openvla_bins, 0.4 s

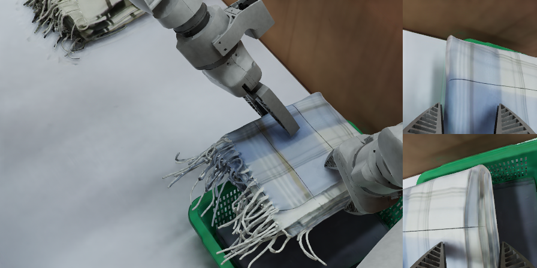R 218 79 989, -6 20 98, 38 91 -16, 62. L 127 -24 1060, 57 57 59, 48 35 -80, 63. Camera 1079, 0 -52 -85

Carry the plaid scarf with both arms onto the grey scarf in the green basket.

143 145 118 127 127 126 128 142 147 119 128 128 128 129
